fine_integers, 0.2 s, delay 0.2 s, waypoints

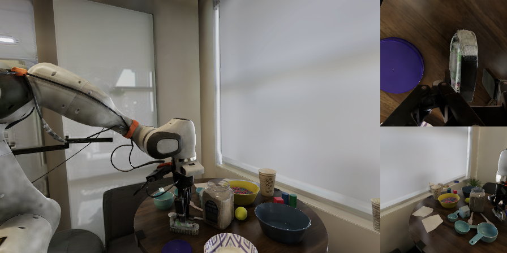R 430 32 63, 0 1 -100, 66 75 1, 47. Camera 171 -552 425, 44 89 -7, 90 -44 -2
42973,3236,6315,-10985,-29401,-162,4669

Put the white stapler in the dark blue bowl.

42981,3377,6011,-11099,-29387,-125,4657
